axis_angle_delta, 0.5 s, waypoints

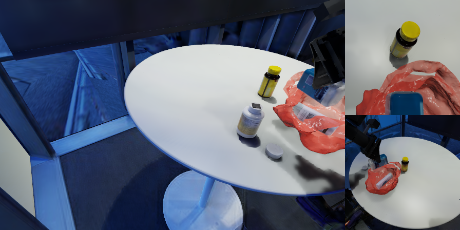R 428 -10 155, 58 -34 -74, -22 -94 26, 40. Camera 280 522 371, 65 -42 -64, -52 -86 4

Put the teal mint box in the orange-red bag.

position: 0.1 0.0 -6.7; rotation: 0.40 0.88 0.28 0.2; gripper: 0.0
